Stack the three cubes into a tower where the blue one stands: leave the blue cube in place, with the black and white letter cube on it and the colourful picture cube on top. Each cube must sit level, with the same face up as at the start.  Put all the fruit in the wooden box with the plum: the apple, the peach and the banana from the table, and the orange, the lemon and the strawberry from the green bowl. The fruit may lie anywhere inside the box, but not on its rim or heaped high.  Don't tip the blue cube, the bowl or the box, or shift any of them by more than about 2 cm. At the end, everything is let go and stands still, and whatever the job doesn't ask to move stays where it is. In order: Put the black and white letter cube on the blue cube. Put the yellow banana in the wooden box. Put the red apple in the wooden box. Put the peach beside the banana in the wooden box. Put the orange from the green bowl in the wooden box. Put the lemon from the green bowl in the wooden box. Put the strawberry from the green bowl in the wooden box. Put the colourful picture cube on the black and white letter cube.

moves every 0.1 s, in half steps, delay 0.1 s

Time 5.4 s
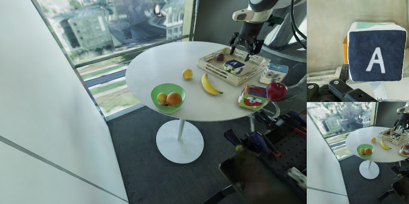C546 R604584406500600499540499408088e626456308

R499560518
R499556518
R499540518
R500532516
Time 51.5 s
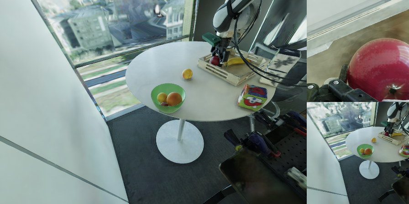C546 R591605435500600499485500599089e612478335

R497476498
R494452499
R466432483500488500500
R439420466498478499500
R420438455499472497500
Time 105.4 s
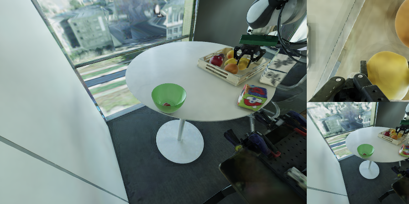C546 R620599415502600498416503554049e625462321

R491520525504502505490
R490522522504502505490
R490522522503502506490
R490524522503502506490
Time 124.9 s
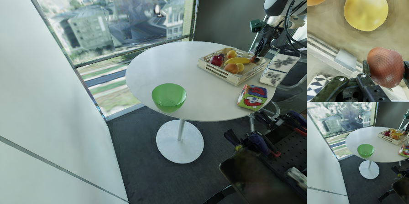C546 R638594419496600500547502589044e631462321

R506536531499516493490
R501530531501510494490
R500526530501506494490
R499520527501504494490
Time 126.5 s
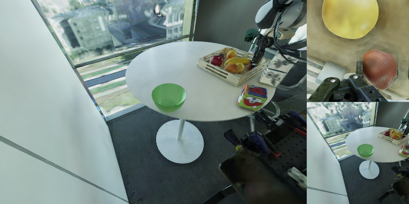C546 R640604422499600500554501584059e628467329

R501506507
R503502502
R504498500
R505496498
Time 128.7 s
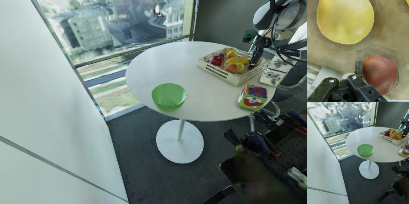C546 R639604423500600500554500584060e627468330

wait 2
R501472503
R501444503
R499400497498496499500
R497366489497492501500
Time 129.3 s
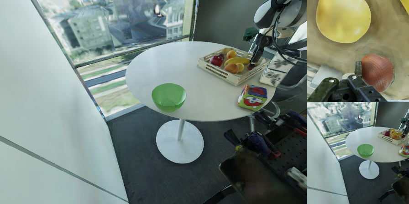C546 R640601424500600502553498585060e628466327

R484350468495478502500
R473346446495466502500
R465378428496460500500
R460412411496460500500
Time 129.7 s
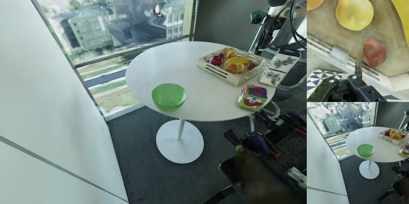C546 R637581422500600502544498590060e631459316

R460438404496462500500
R472464423496470500500
R470474422497470501529
R468478418497470501529
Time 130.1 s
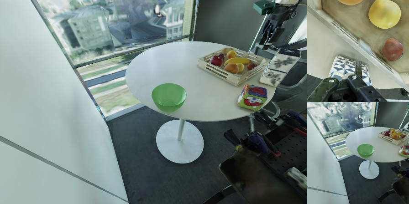C546 R632571411500600501529498596061e635453303

R461478410496466500527
R468478427497472501518
R466480426497472501509
R466484421497468501500
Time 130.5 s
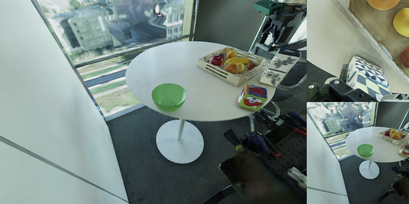C546 R626569401500600501515499599088e638451293

R462486412498464499500
R459488406498462499500
R458490403498460499500
R463490411498462499500
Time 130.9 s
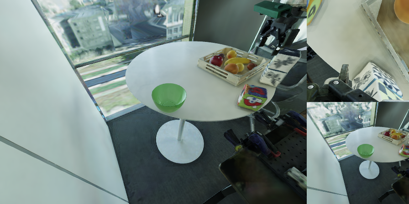C546 R620568389500600501499499600089e642450284

R465494412498460499500
R463496411498458499500
R471496424498464499500
R470500423500460500500
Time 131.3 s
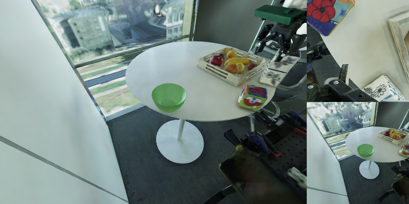C546 R614569377500600500480500598089e646450275

R468504422500456500500
R476504441500464500500
R475510442500462500500
R472514443501456498500
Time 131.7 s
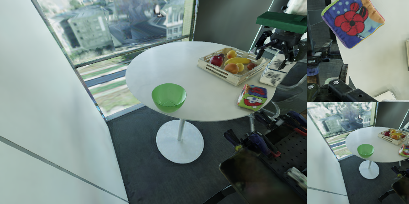C546 R609571366500600500463500593089e650451268

R471524445501450498500
R470532447503448499500
R480522466502462501500
R486524476502462501500
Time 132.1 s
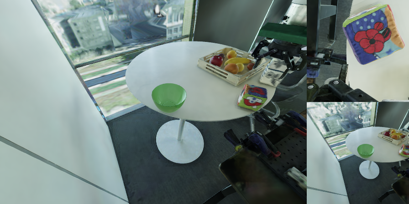C546 R604575356500600499443501582089e653452265

R490524485502462501500
R491522492502464501500
R493522496502466501500
R495522502502468501500
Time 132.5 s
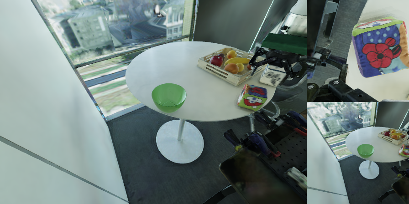C546 R603579352500600499429500571089e654452265

R497520505502470501500
R498518508500472500500
R499518511501474498500
R498520512499476497500
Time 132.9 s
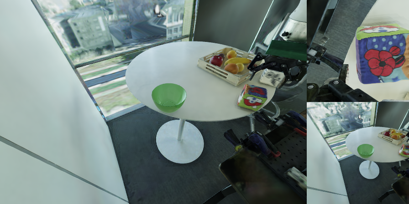C546 R602582351499600500420499560089e654452266

R499522513499476497500
R499518513498482499500
R501512514498488499500
R501506514501492498500
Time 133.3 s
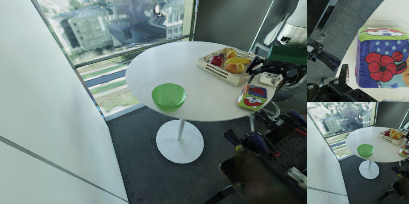C546 R602585350499600500415499552089e654452268

R500502516
R500500516
R501500514
R499500513
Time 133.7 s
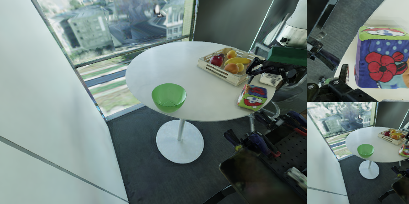C546 R602585351499600500414499551089e653451269

R500500512
R499498511
R500498509
R500498504
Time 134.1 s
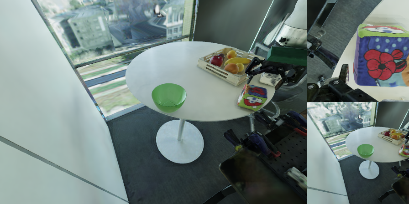C546 R602586352500600501413500550089e653451270

hold
hold
hold
hold
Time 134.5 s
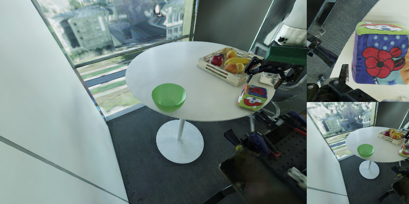C546 R602586352500600501413500550089e651451272

R499518497
R497538494498504499500
R496554495
R497562494
R498552495
R498544495
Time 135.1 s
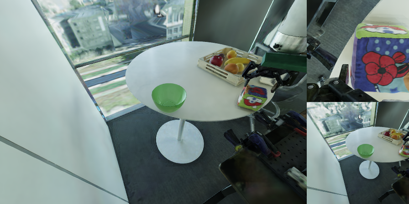C546 R602591353501600500413501549089e648450276

R497536494501506503500
R497530494501506503500
R495522493500506504500
R496522491500506504500
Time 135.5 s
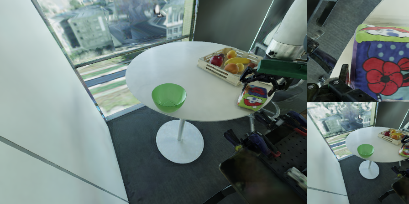C546 R602596353502600500413501550089e644450281

R496522491500506504500
R496522491500506504500
R494522490
R494520490
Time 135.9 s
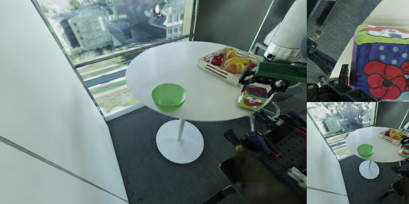C546 R602598353501600501413501550089e642450283

R494516490
R494512490
R496508491
R496504491
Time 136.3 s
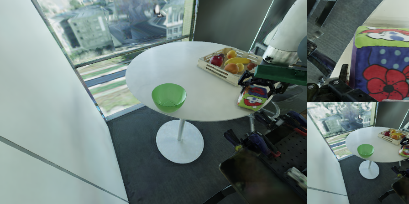C546 R602600353502600500413501550089e640450285

R496504491
R494502490
R496502491
R498502492
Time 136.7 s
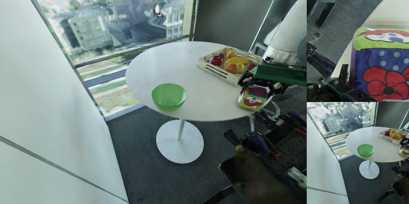C546 R602601353501600500414500551089e640450285

R498500495
hold
hold
hold
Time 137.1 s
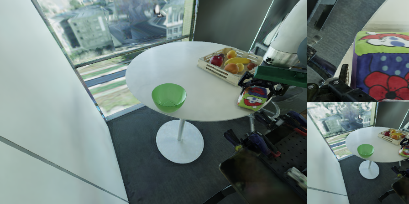C546 R602601352500600500415500552089e640450285

hold
hold
hold
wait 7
R502500501498500499460
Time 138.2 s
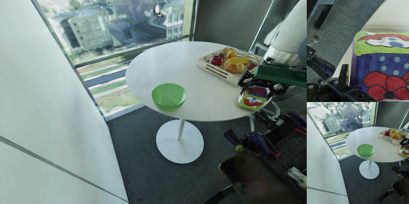C546 R601601352499600500414499552089e640450285

R502500501498500499460
R502500501498500499460
R502500501499498497460
R503502499499498497460
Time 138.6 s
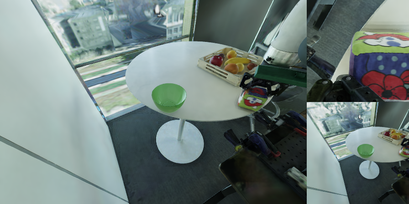C546 R601601352499600500415499552070e640450285

R503502499499500497460
R504502500499500497460
R503502502
R503500502
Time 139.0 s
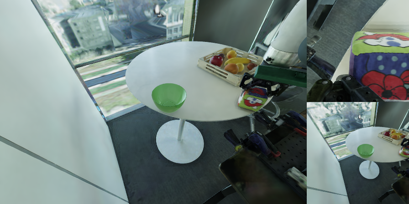C546 R601601351499600500414499552070e640450285

R503500504
R503500504
R503470504
R504442505
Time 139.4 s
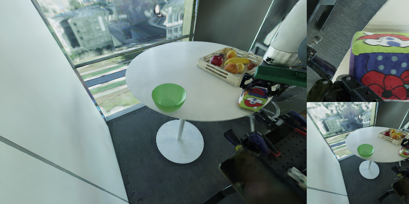C546 R601601351500600499414500551070e641450284

R504396509502504501490
R505358512503506502490
R514334517504506505490
R522324519507506504490
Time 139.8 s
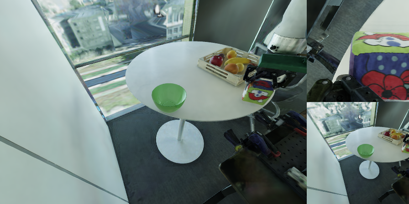C546 R602589353502600497415503552070e648450275

R539334529507506504490
R550346537507506504490
R566374553505506503490
R578396566
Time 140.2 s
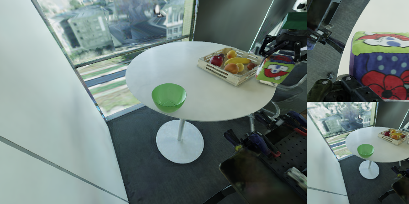C546 R608564357501600499417501556070e658455259

R580430570501502503490
R579456572
R563476563499500502490
R562492565498500499490
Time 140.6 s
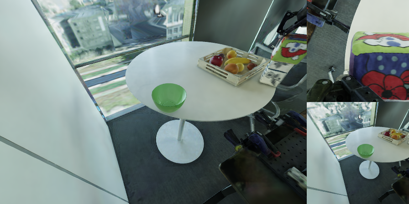C546 R620552366499600501419499558070e660456256

R563500567498500499490
R554504560
R557506566498500499490
R561506571499502497490
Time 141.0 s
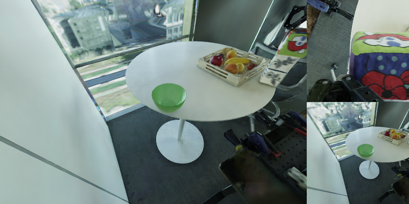C546 R629551373499600500420499560070e658454260

R546506560
R547508563
R551510565503500499490
R555512570503502499490
